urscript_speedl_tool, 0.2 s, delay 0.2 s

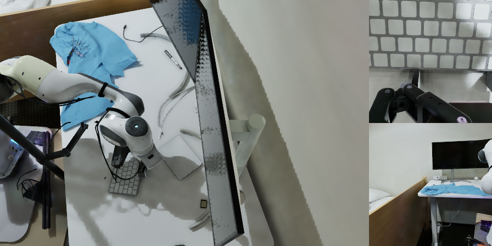R -166 1156 412, -3 100 0, 9 0 100, 88. Camera 1156, -1 89 46, 100 1 0

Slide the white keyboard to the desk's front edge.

speedl(in_tool([0.053, 0.013, 0.001, 0.03, 0.08, -0.21]), a=5)
rq_move(2)
